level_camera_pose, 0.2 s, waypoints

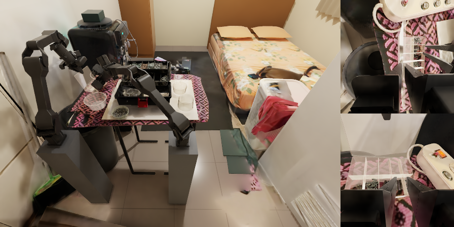R -467 591 916, -68 57 46, 40 -25 88, 17. L -572 535 917, 32 94 13, 93 -28 -24, 1. Camera 628, 0 70 71, 100 0 0
R383648479432557546540475588017 L357634479532594513593472476001

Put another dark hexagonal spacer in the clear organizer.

R384646478432557546540476588017 L357634479532594513593472476000
